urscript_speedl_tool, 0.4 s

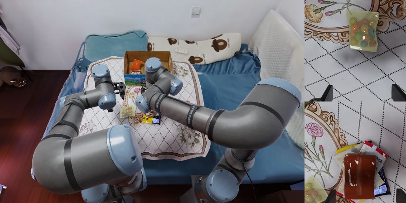R -4 857 577, -1 100 3, 90 2 -44, 88. L -257 861 558, -8 99 9, 19 10 -98, 87. Camera 988, -1 83 56, 100 1 0

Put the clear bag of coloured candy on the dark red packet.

speedl(in_tool([0.001, 0.005, -0.010, 0.00, 0.00, 0.00]), a=5) # right
rq_move(0) # right
speedl(in_tool([0.000, 0.000, 0.000, 0.00, 0.00, 0.00]), a=5) # left
rq_move(0) # left
